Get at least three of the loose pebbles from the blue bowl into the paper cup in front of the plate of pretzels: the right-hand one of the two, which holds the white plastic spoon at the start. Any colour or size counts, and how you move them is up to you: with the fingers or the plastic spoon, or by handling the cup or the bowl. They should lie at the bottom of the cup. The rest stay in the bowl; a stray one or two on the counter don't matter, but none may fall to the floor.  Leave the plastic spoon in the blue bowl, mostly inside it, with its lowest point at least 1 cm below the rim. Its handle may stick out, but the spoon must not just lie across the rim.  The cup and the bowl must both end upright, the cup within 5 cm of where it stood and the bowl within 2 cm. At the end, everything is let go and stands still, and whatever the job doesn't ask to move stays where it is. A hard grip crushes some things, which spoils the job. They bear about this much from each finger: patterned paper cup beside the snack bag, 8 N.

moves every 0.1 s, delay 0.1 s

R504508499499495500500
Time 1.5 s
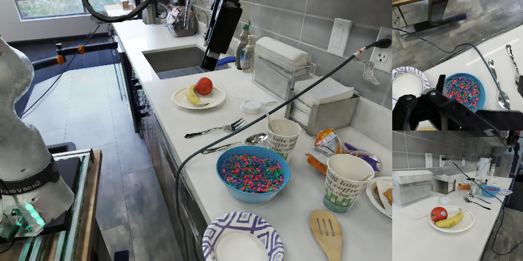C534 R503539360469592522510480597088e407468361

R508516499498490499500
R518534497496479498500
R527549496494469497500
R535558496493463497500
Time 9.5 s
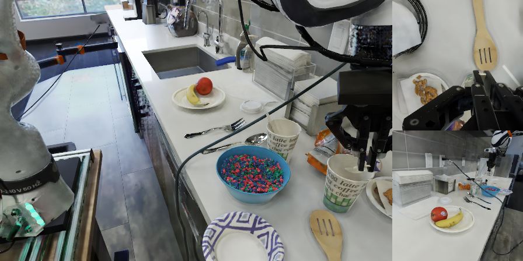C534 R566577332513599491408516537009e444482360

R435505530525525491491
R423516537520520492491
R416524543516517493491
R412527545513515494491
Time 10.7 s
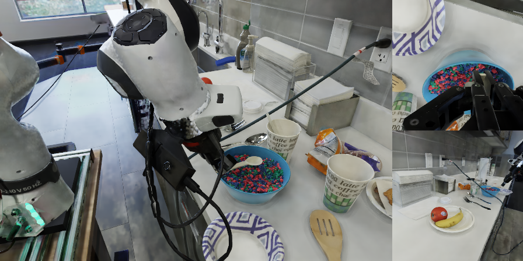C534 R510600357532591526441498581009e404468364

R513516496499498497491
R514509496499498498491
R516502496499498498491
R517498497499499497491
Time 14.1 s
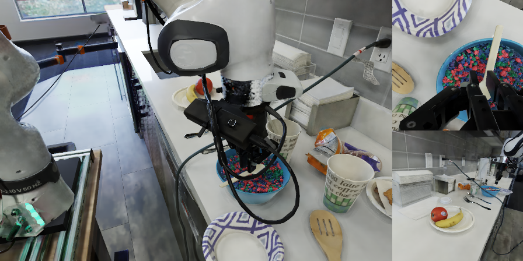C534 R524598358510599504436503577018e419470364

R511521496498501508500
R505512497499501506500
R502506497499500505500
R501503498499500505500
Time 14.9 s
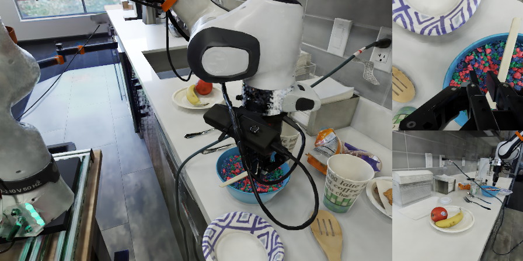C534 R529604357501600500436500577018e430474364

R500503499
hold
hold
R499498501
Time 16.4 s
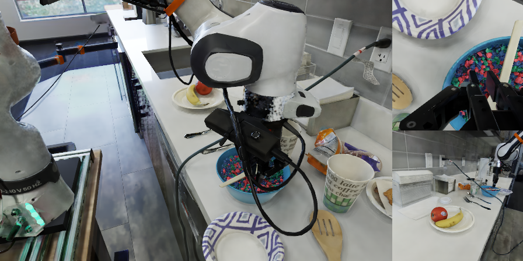C534 R528607357498600500436499577018e432475364

R500521498
R502516498
R503511499
R503509499
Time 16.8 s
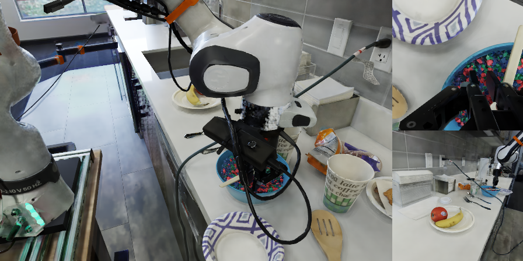C534 R527611357497600500436498577018e434476363

R503507499
R503507499
R503507499
R502507499
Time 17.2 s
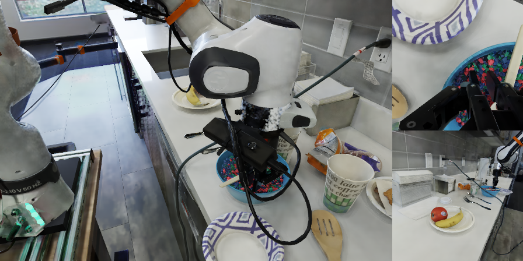C534 R528612357498600500436499577018e434476363

R501505499
R500503499
hold
hold
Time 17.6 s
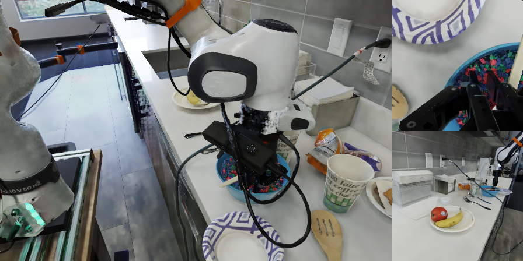C534 R528613357500600500436500577018e435476363

R500501499500500500482
R500501499500500500482
R500501499500500500485
R499501500500500500494
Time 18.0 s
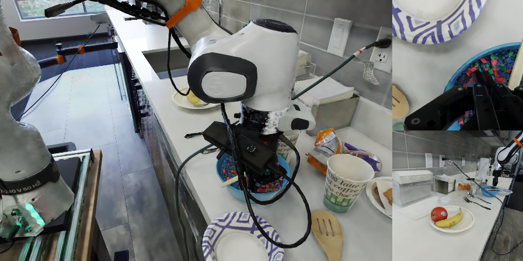C534 R528613356500600500436500577006e435476363

R499501500500500500494
R499501500500500500494
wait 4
R499489500
R499479501
R514460500
R529442500
R551438500
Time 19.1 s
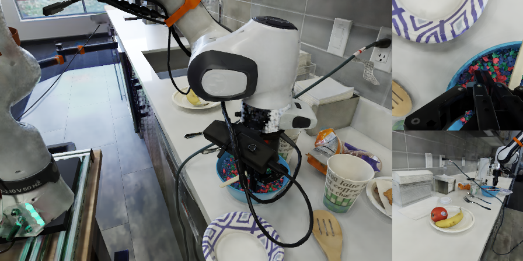C534 R529612356501600500436501577006e434476363

R568442500
R579453500
R586464500
R590474500500500504494
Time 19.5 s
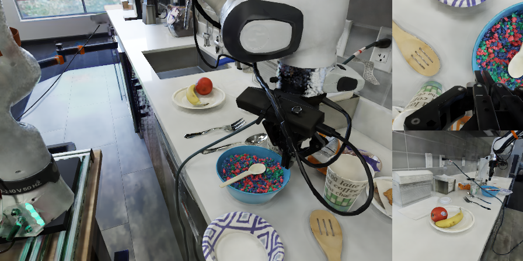C534 R547594355503600500436502577006e437478363

R592479500500500504494
R579499500500500503494
R566518501
R543535502500501503494
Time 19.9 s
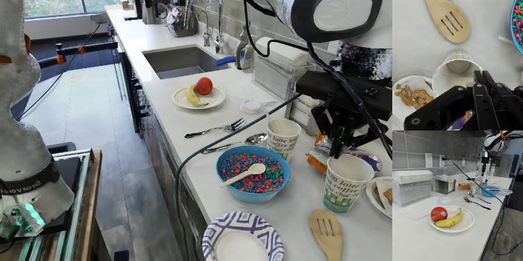C534 R569589354502600500436502576006e452489362

R526542502500501503494
R515534503
R511524503
R510508503
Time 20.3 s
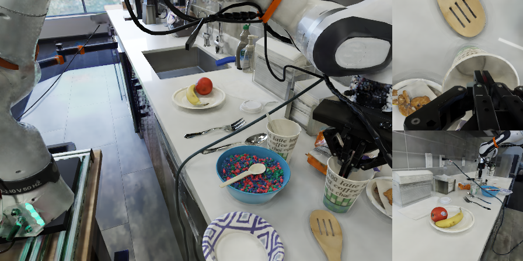C534 R575602354499600500435500576006e462499362

R509498503
R509491503
R508490503
R508491503
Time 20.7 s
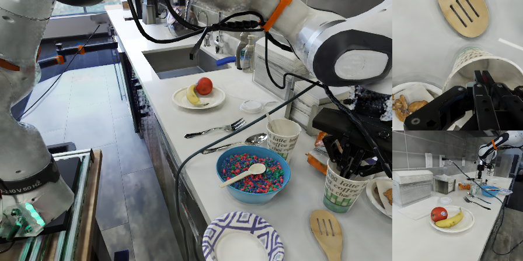C534 R576606354499600500435500576006e463501362

R505493502
R502496502
hold
R498501501
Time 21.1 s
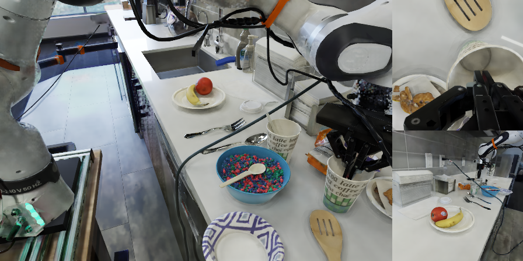C534 R579604354501600500435501576006e464501362

R498501500
R498501500
hold
hold
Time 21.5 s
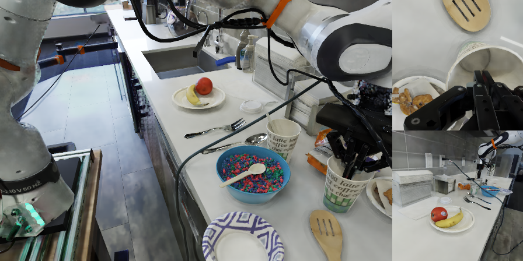C534 R578604354500600500436500577006e464502362

hold
hold
R500499501501500500514
R500499501501500500512
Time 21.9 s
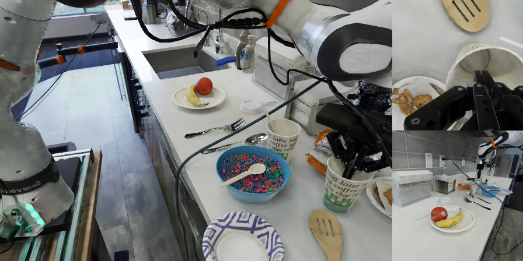C534 R578604354500600500436500577006e464502362

R500486500500500500511
R500474500
R488454505500497500500
R476437511500494500500
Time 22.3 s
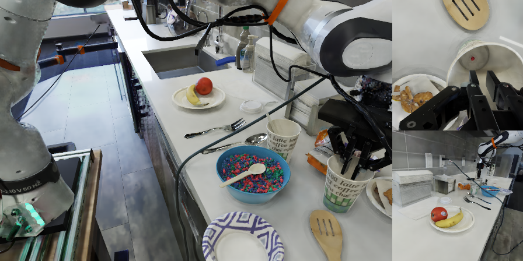C534 R579601355500600500436500577018e463501362

R450453523500489500500
R427475533500484500500
R407501540500480501500
R399517543500478499500
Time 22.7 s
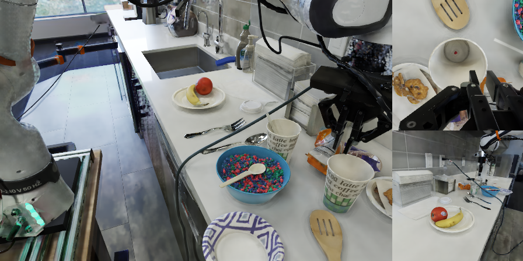C534 R573589359499600500432499573018e457493364

R396522542499478498500
R394522540499478497500
R399520536498478496500
R405520533498479496500
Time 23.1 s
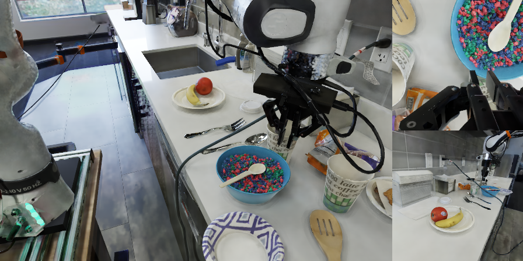C534 R545596375496600502418496557018e440479367

R429520521498484496500
R452521510498489495500
R473514500498492495500
R486508496499494495500
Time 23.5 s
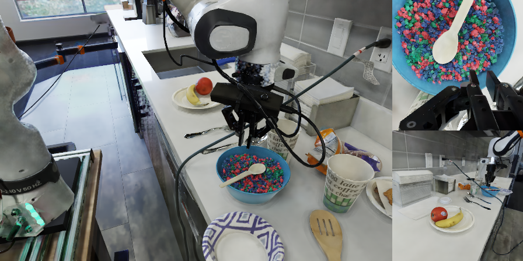C534 R526603383496600501412496547018e429474369

R492501496499495496500
R495498497499496496500
R496497497499496496500
R496497497499496496500
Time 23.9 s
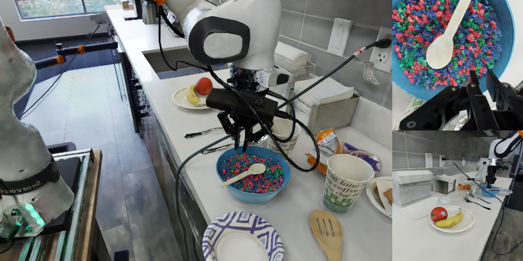C534 R525605383496600501411496546018e429474369

R495497497499497497500
R495497497499498498500
R496498498
R498499499
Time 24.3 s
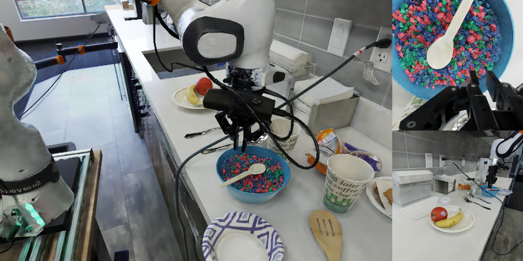C534 R524604383499600501410499543018e427473369

hold
hold
R502501501
R502501501
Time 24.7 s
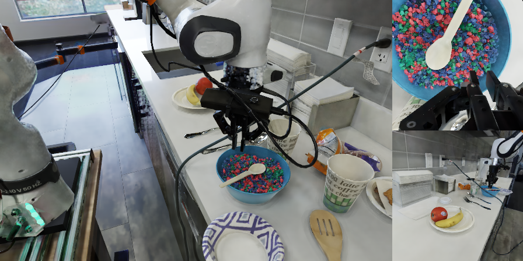C534 R523604382500600500409500543018e425472369

R502501501
R502501500
R502501500
R502501500
R502501500
R502509498
R501517495
R500522494
R499524493
R498520494
R498515495
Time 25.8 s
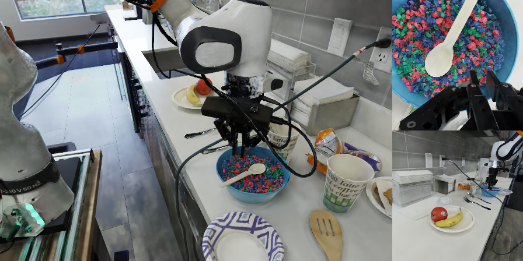C534 R523609381500600500410499543018e428473369

R499509496
R499505497
R499503497
R499502497
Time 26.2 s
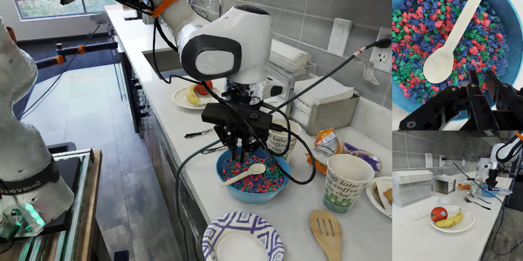C534 R523611381499600500410499543018e430474368

R499502497
R499502497
R499502498
hold
hold
